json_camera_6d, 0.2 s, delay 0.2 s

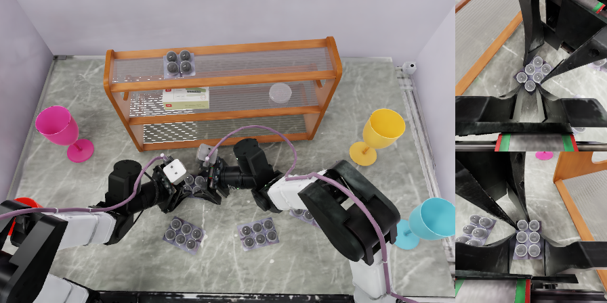R -76 85 883, -92 4 38, 15 -88 46, 55. L -112 94 875, 73 -25 64, 58 73 -37, 30. Camera 852, -1 -44 -90
{"right": {"position": [-0.076, 0.085, 0.883], "rotation": [-0.356, -0.480, -0.802, 0.149, -0.876, 0.459], "gripper": 0.055}, "left": {"position": [-0.112, 0.094, 0.875], "rotation": [0.366, -0.640, -0.675, 0.578, 0.725, -0.374], "gripper": 0.030}}

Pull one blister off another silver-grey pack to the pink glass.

{"right": {"position": [-0.076, 0.085, 0.883], "rotation": [-0.356, -0.480, -0.802, 0.149, -0.876, 0.459], "gripper": 0.040}, "left": {"position": [-0.112, 0.094, 0.876], "rotation": [0.367, -0.641, -0.674, 0.578, 0.725, -0.375], "gripper": 0.014}}
